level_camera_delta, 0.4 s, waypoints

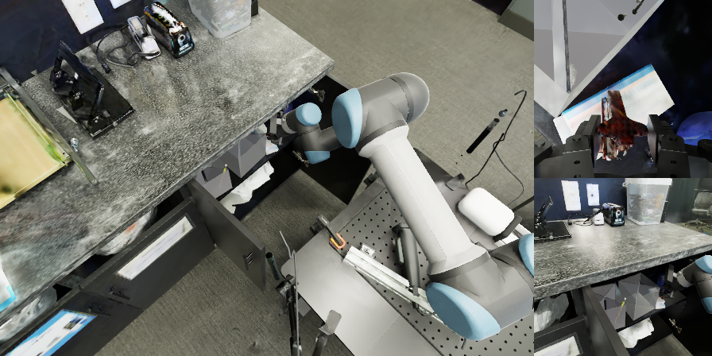R 19 1129 766, -42 84 33, 5 -34 94, 35. Camera 1231, 0 89 45, 100 0 0

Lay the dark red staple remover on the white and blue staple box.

R501507501500499500466
